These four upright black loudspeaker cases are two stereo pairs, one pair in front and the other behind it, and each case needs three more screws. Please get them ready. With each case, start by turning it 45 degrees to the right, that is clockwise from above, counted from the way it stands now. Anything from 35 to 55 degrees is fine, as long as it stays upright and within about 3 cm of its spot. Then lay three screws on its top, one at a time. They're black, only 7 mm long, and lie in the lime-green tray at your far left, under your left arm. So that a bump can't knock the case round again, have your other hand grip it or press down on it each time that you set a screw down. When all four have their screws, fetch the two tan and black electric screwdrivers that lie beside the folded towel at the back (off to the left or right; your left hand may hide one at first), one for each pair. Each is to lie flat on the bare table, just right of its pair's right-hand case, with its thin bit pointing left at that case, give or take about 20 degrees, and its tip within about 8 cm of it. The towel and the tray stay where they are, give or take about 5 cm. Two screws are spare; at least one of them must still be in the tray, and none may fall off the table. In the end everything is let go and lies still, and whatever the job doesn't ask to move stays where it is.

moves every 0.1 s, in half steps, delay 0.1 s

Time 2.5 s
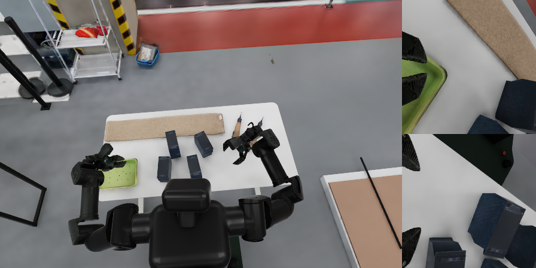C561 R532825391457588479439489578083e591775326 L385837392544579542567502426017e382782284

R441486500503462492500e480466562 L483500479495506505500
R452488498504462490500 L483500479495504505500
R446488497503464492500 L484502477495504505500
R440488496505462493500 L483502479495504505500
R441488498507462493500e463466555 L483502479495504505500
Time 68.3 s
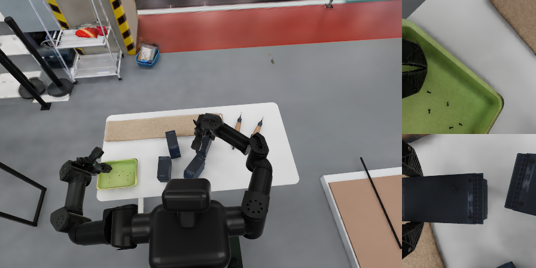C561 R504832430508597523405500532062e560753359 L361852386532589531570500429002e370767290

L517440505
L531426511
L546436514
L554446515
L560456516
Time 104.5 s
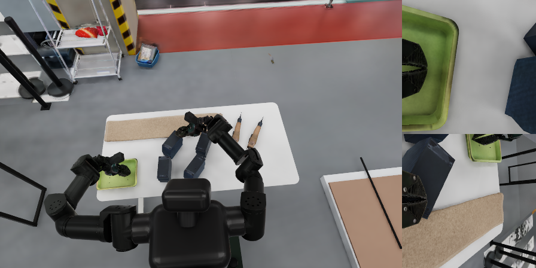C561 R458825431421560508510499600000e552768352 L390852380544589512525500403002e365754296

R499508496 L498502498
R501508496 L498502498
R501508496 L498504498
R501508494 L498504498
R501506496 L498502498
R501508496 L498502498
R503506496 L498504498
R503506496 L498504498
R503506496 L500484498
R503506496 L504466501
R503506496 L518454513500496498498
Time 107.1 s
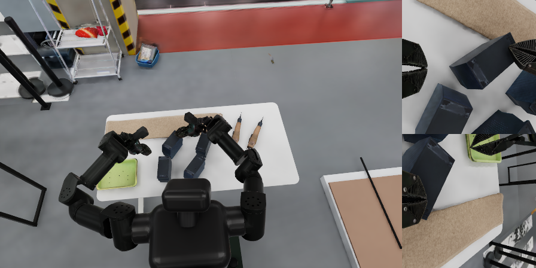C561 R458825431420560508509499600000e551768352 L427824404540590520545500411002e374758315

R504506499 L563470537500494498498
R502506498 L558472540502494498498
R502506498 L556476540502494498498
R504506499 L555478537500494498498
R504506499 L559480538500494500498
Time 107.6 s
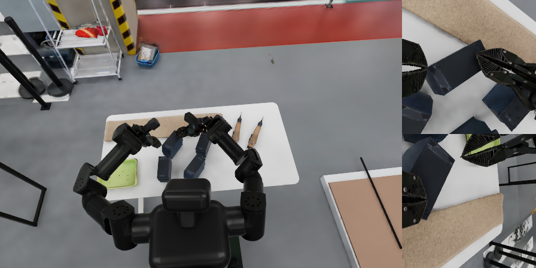C561 R458825431420560508509499600000e551768352 L442818413539589522551499414002e385761327

R502506498 L557484538502494500498
R502506498 L537490524
R504506499 L527502519500496500498
R504506499 L525508520500494500498
R502506498 L534506518500496498498
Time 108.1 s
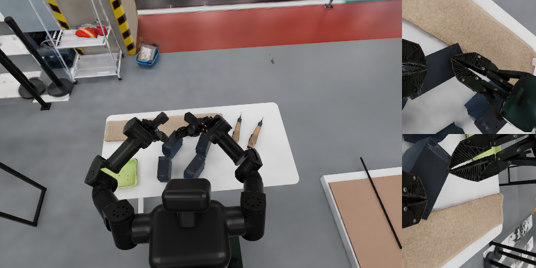C561 R458825431420560508509499600000e551768352 L452818420538589525554500416002e394762335

R502506498 L518504513
R504506499 L511510508
R504506499 L503514507
R502506498 L502516502
R502506498 L502516502500498500498
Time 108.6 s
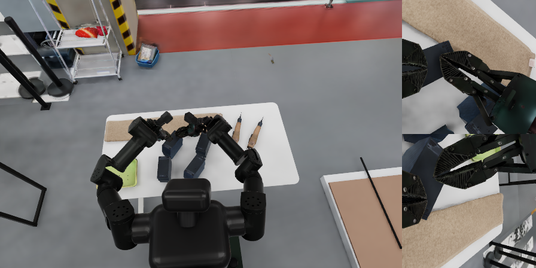C561 R458825431420560508509499600000e551768352 L455820422538589526556500417002e398764336

R504506499 L502514500
R504506499 L502512500
R502506498 L500512502
R502506498 L500510502
R504506499 L500504500
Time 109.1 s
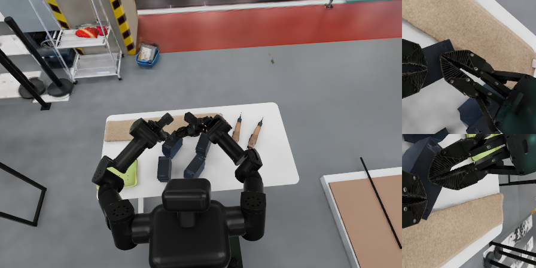C561 R458825431420560508509499600000e551768352 L455824422538589526556500417002e398765336

R504506499
R502506498
R504506499
R504506499
R502506498
R502506498
R504506499
R504506499 L500498500500500500515
R502506498 L500498500500500500515
R502506498 L498480500500498500512
R504506499 L496460499500498500505
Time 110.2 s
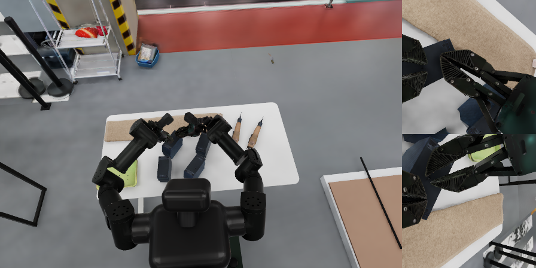C561 R458825431420560508509499600000e551768352 L455823422537589526557500418015e397765335

R504506499 L480458487500498500500
R502506498 L460468475500496500500
R502506498 L445488465498494500500
R504506499 L442502458498494500500
R504506499 L440512456498494500500
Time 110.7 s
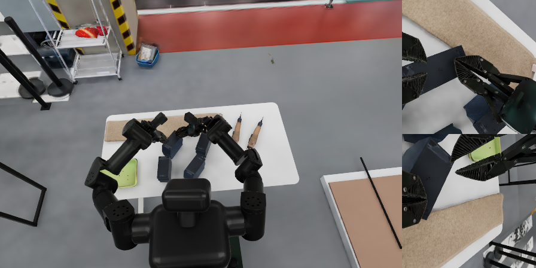C561 R458825431420560508509499600000e551768352 L445817416536589527560500420016e390764330

R502506498 L440516458500492500500
R502506498 L440522458500492500500
R504506499 L442524456498494500500
R504506499 L442526458498494500500
R502506498 L442526460500494500500
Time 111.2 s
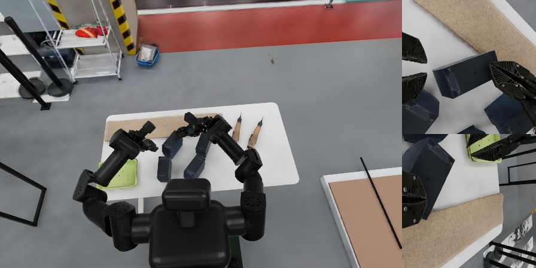C561 R458825431420560508509499600000e551768352 L430821406535589530564500424016e380766317

R502506498 L442528458498494500500
R504506499 L442528456498492500500
R504506499 L444530458498492500500
R502506498 L446532457498494500500e467486442
R502506498 L444532458498494500500e469482442
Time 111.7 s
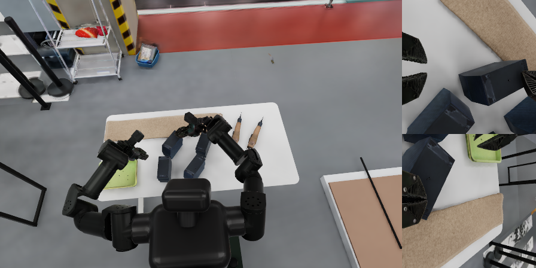C561 R458825431420560508509499600000e551768352 L417828396533589532569500427016e373766302

R504506499 L440532458498494502500
R504506499 L444534458498494500500
R502506498 L446536457498494500500
R502506498 L442538456498492502500
R504506499 L444538456498492500500
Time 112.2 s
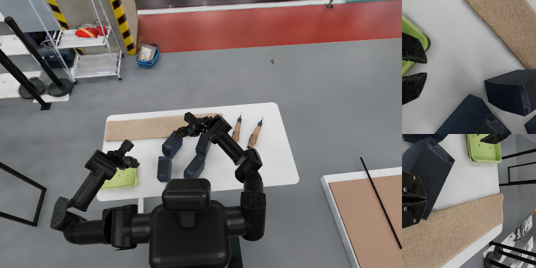C561 R458825431420560508509499600000e551768352 L401836386531589534573500431016e367762288

R504506499 L444540458498492500500
R502506498 L446540459498494502500
R504506499 L466526472
R504506499 L471526477498496500500
R502506498 L473526479
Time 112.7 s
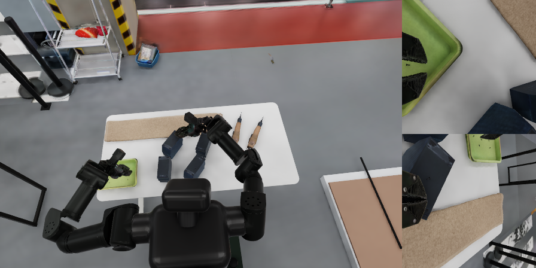C561 R458825431420560508509499600000e551768352 L392843380530589535575501434016e366760279

R502506498 L471528477498496500500
R504506499 L480518485
R504506499 L487518492
R502506498 L493518495498498500500
R502506498 L495520493
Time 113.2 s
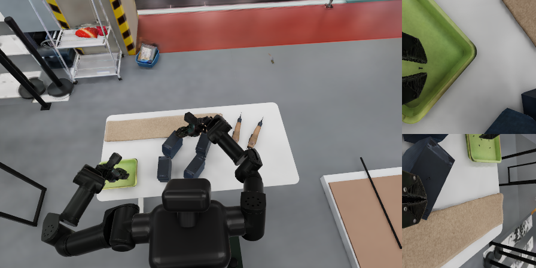C561 R458825431420560508509499600000e551768352 L388848376529589535576500436016e366760277

R504506499 L496516497
R504506499 L498514498
R502506498 L500514498
R502506498 L500516500
R504506499 L500514500
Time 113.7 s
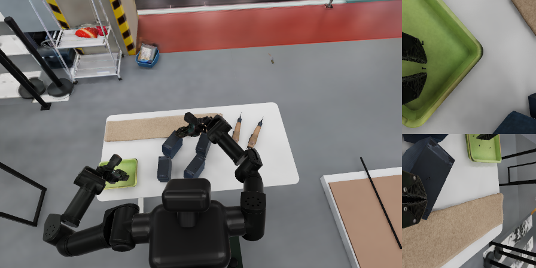C561 R458825431420560508509499600000e551768352 L387852376529589535577500436016e366761277

R504506499 L502506498
R502506498
R502506498
R504506499
R504506499
R502506498
R502506498
R504506499
R504506499
R502506498 L500502498500498500484
R502506498 L500502498500498500483
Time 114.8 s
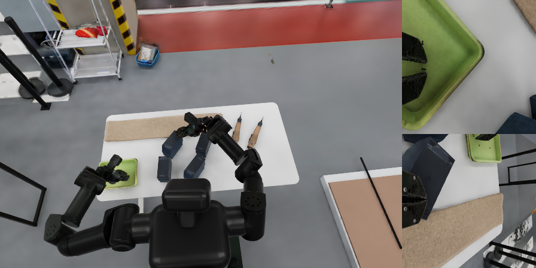C561 R458825431420560508509499600000e551768352 L388852376530589535577500436006e367762277

R504506499 L500502498500500500490
R504506499
R502506498 L498504498
R502506498 L498504498
R504506499 L498502498
